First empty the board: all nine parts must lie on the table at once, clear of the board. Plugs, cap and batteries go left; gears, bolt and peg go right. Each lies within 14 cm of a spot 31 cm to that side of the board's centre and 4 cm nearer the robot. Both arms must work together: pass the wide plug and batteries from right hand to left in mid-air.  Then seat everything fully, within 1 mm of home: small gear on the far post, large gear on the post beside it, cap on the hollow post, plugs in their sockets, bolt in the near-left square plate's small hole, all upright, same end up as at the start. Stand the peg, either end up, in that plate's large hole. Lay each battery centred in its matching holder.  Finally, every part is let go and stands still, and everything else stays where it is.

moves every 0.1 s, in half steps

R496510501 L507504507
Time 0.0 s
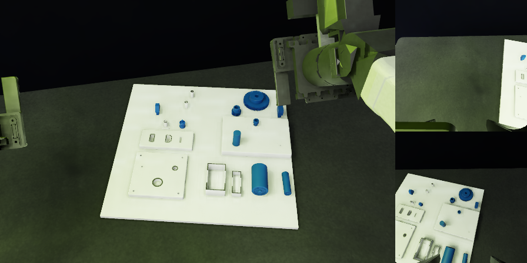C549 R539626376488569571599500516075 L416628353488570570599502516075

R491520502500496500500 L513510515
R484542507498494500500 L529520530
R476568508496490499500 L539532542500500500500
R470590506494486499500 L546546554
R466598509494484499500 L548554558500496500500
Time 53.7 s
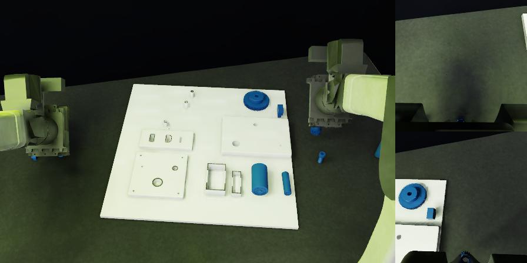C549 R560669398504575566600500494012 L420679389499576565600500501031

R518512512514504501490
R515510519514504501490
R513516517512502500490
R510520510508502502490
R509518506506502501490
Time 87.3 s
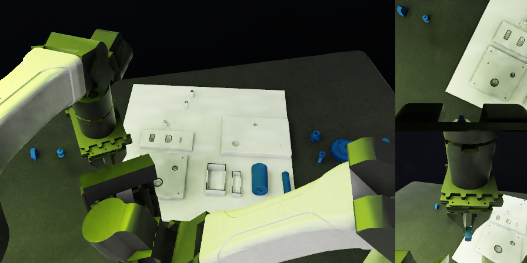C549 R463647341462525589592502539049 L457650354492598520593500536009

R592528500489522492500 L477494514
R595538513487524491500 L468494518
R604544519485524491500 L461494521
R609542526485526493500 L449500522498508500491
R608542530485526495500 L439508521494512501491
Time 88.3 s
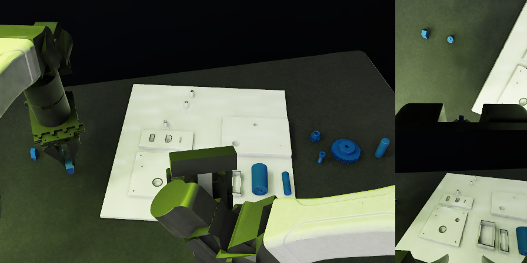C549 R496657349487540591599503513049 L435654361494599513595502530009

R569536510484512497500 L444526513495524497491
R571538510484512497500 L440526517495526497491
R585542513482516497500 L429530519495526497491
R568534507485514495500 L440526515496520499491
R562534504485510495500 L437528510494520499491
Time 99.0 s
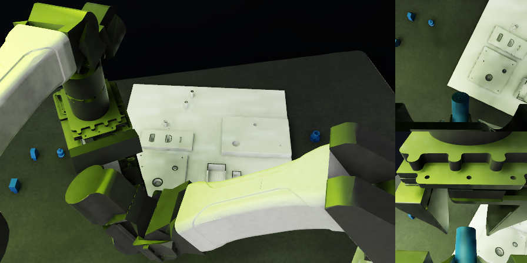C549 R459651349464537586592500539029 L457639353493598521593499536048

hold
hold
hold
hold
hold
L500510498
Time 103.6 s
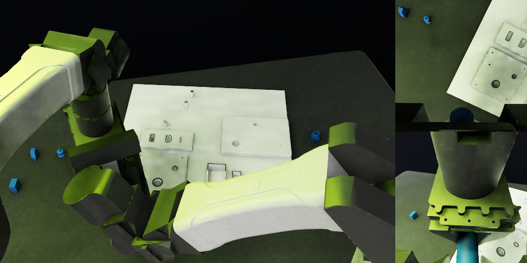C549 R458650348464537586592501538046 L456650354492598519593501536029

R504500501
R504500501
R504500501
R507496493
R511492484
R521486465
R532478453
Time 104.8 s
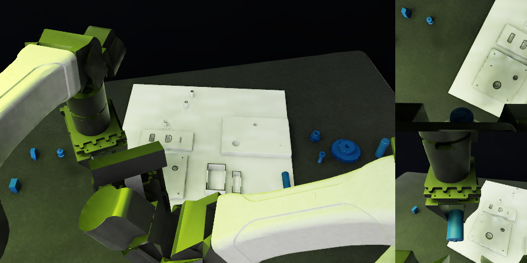C549 R469646339466538586593503536046 L455649355492598519593501537029

R609546515491518492500 L466492530
R584532517493516495500 L473498521
R582528518493514496500 L464506517496510501490
R580528518492514498500 L455514520492516500490
R598538519491516496500 L442520527490518498490
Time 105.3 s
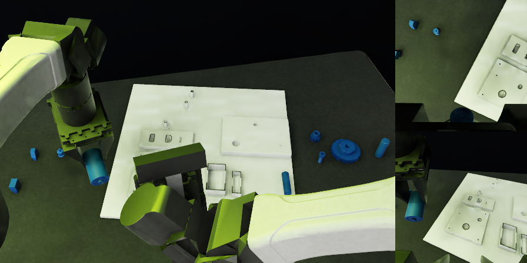C549 R484651342475541588596501527046 L448650359492598518593501536029

R575532513493512496500 L455516522494516499490
R571534510490510498500 L452526517492522498490
R575536511490510498500 L449532519490528498490
R591542514488512498500 L438544526486532497490
R570534508490508498500 L449536522490524498490
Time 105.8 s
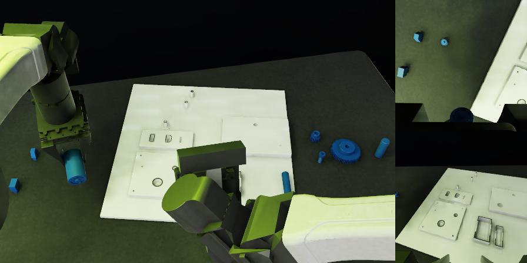C549 R498655346484544588599502517046 L436656363495599512596502527029

R566534505491506496500 L445536520490526498490
R572538508489506496500 L445536520491530496490
R589544512489510496500 L436542526489534496490
R570536508491508496500 L449538521491528496490
R564534505491504496500 L449542512490526498490
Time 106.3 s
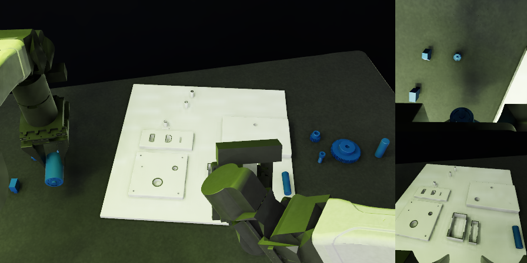C549 R512660350491548587600502509046 L425664367498600505599501515029

R568536507491504496500 L453544511490526498490
R586542511489508496500 L449550519491528496490
R560534506493504496500 L462540515493522496490
R552532504492502498500 L470540506495516497490
R548532505492500498500 L483534503498512500490
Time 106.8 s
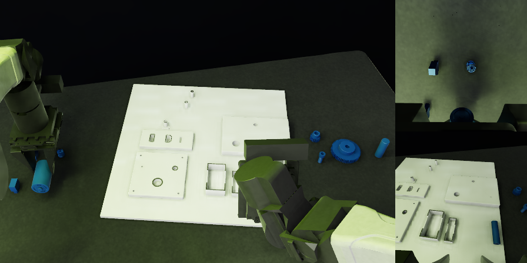C549 R525665352499552585600501501046 L418671369499600500600501505029

R558532507492504500500 L491536506500512500490
R550528506494502499500 L493542507498510500490
R536524501496498501500 L493540503498508500490
R528522502496496501500 L496534501498506500490
R524520501 L496526501
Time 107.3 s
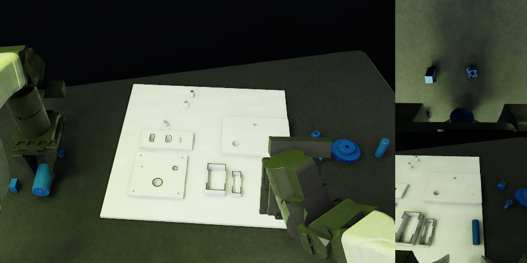C549 R535668355503555583600500496046 L417675370499600500600501502029

R518518500498498502500 L495522503
R517518497 L496522501
R517516497498498500500 L496522499
R513514496 L496522497
R513514496498500500500 L496518499
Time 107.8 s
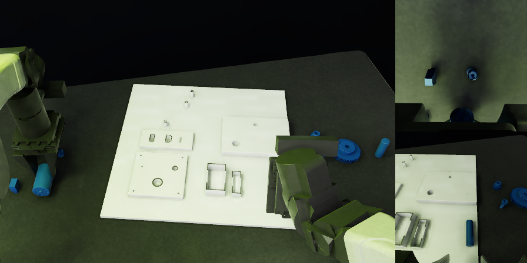C549 R538669356504556583600500496046 L417676370499600501600501502029

R515516497 L496518499
R515516497 L496518497
R511518494 L496516497
R505516493 L498512498
R506516491 L498504500
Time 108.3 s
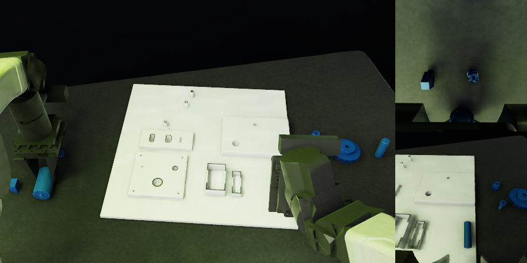C549 R539669356504555583600500495046 L417678370500600499600500500029

R506516491
R508516491
R505512493
R502504498
hold
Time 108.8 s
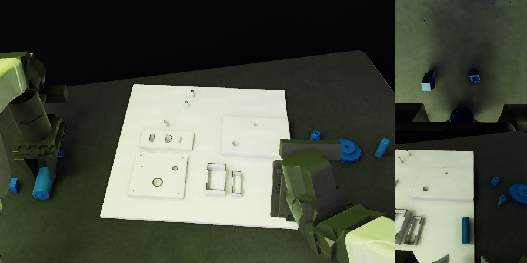C549 R540671355504557582600500496046 L417678370500600500600500500029

hold
hold
hold
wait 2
R502502511500500500484 L500498500500500500522
R502504521500500500484 L500498500500500500522
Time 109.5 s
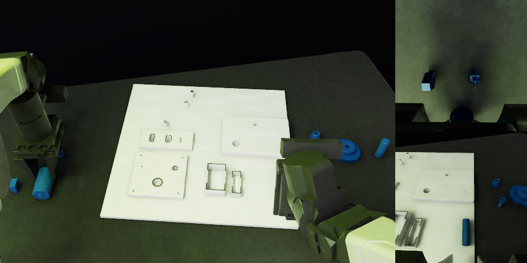C549 R540671356504556583600500495030 L417678370500600500600500500039

R501510535498498500495 L500498500500500500522
R498508540498496500507
R494498540
R488488540507496504500
R485484544511496504500
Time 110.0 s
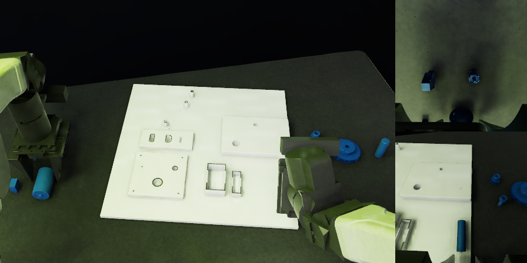C549 R542676359504560580600499495030 L417678370500600500600500500051

R488488542509496504500
R489488535507498504500
R490488529507498504500
R489492526507498504500
R491496523508498502500
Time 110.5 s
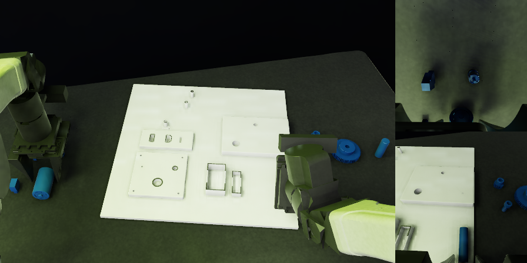C549 R541677362503558581600500496030 L417678370500600500600500500051

R492500519
R495502515
R496502509
R499504504
hold
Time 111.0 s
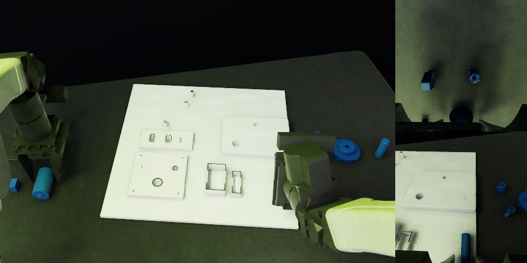C549 R540677364502556583600501497030 L417678369500600499600500500051

R500506500
R500506500
R500506500
R500506498
R500502500
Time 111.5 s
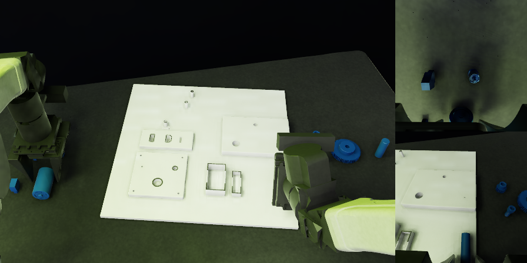C549 R540677364502556583600500497030 L417678369500600499600500500051

R500500500
hold
R500500500498500500470
R498500500498500500470
R500500500498500500484
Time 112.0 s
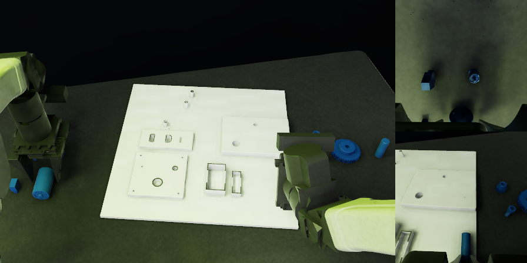C549 R540677364502556583600500497011 L417678369500600499600500500051

R500500500498500500489
R500500500498500500489
R500500500498500500489
hold
hold
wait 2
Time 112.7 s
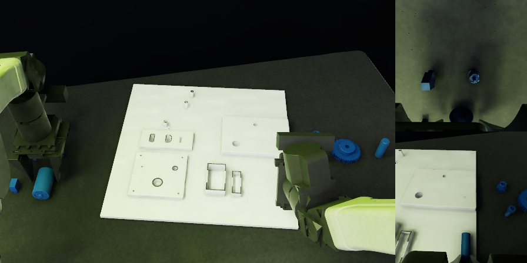C549 R540677364502557582600500497011 L417678370500600499600500500051

R500492500
R500482500
R498462500
R498440500
R486420499507498504490
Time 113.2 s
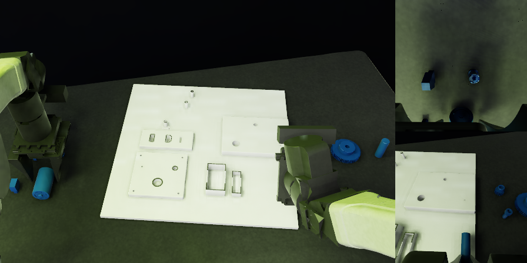C549 R540672365502557582600500497011 L417678370500600500600500500051

R473414493507494504490
R476440487
R458464477502492500490 L500492500
R444480473502490498490 L500486500
R432482470506488499490 L500482500
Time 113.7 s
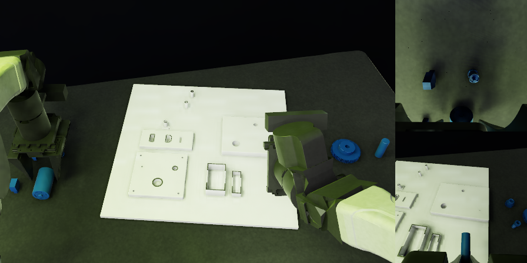C549 R531662362494555583600500507011 L417677370500600500600500500051

R429474480512490502490 L500468498
R425468487517492507490 L501458496
R424468491519492508490 L501450494
R422470493518492510490 L509438487500496500500
R418468494520492510490 L514426480500494500500
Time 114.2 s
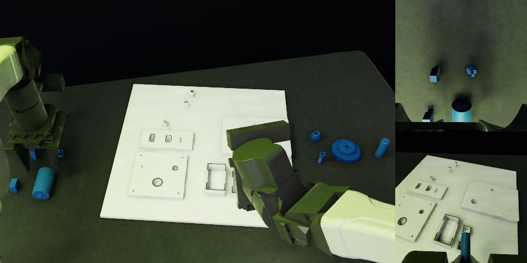C549 R516662356484553583598498521011 L417671370500600500600500501051

R415462497522492513490 L519418477502492500500
R411458499522492514490 L531412469510482502500
R409458498523492517490 L544414462514476503500
R409458498521490516490 L554424454514472503500
R407460496521492516490 L558436454514470503500
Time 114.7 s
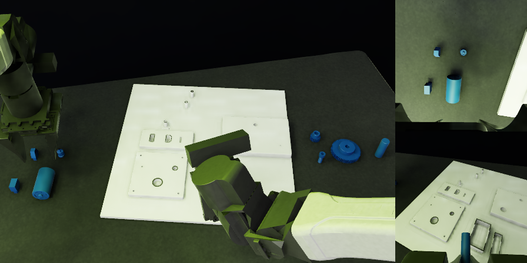C549 R499660352473547584595496532011 L423654365499600508599500511051

R405458497519492518490 L556450454514466503500
R405458497519494518490 L551458459514466503500
R404458499517496518490 L556462464516466503500
R404458499513500517490 L565462470518466503500
R404460499511502516490 L571464471518468503500
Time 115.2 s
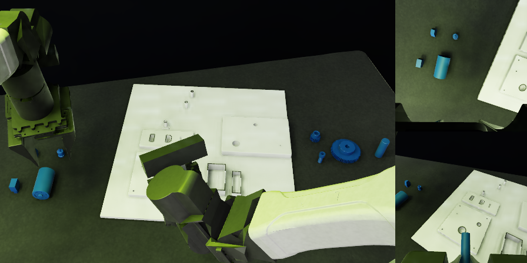C549 R482658350466542584592496540011 L435644356496599516596500527051

R406462500509504516490 L578476479512474502500
R417468498507504516490 L574488486507478504500
R429474498506506513490 L565500490504482503500
R445478497506506511490 L551502492502484502500
R456482497504506509490 L538502491500486502500
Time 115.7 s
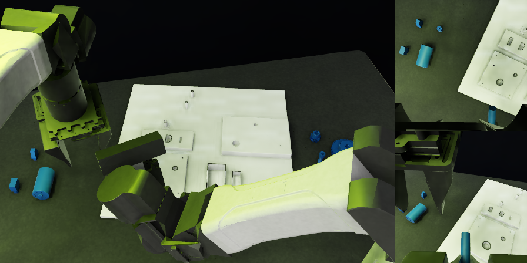C549 R467654350464538585592498540011 L449641354494598521594499534051

R466488497503506507490 L530502494500490502500
R472490497503504507490 L525502495500492502500
R476492495503504505490 L523502496500494502500
R479492494503504505490 L521504498499494504500
R476490495503504505490 L521504498499494504500
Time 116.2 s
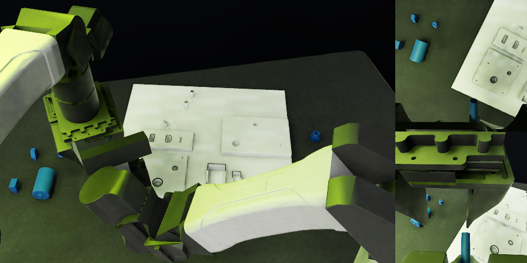C549 R462653350464538585592499539011 L454640353494598521593498536051

R483490495501504504490 L515506499
R485492495501504504490 L513508498
R485494495501504504490 L513510498
R485496495 L513510498
R489496494 L510512500
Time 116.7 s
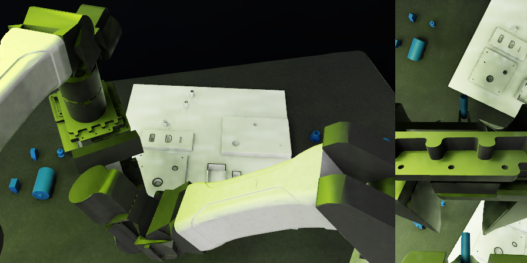C549 R460653350465538585592499539011 L456639353493597522593498537051

R493494495 L504514499
R493492495503502505490 L500514500495498503500
R493492495503502507490 L500514500
R493492496503502507490 L500514500
R493492496503502507490 L500512500
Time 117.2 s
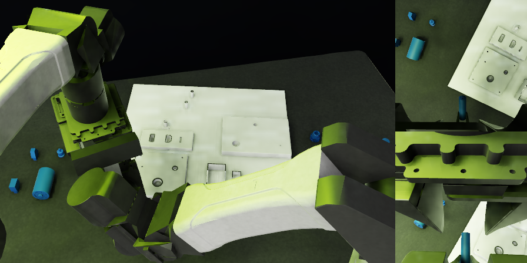C549 R459653349465538586592499539011 L457640353493598521593499537051

R494494499503502505490 L502506500
R494494501 L502502498
R496496501
hold
hold
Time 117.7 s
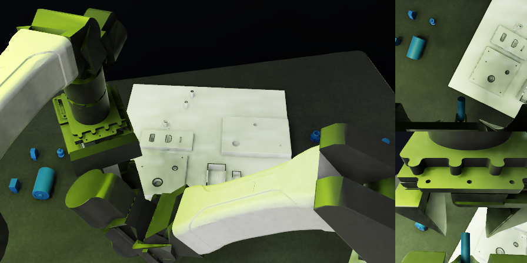C549 R459652349465536586593500538011 L457641353492598520593500538051

hold
L500510500
L500520500
L500536500500502498500
L500544502
